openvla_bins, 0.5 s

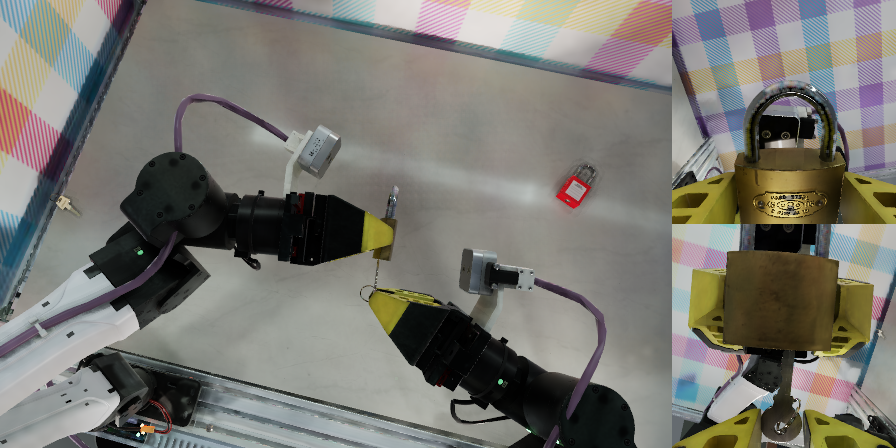R 44 75 418, -85 -53 4, 5 -1 100, 19. L 41 13 419, 99 10 -3, -2 -8 -100, 47. Camera 748, 1 -27 -96

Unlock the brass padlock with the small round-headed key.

128 127 125 128 128 129 0 128 128 128 128 128 128 7
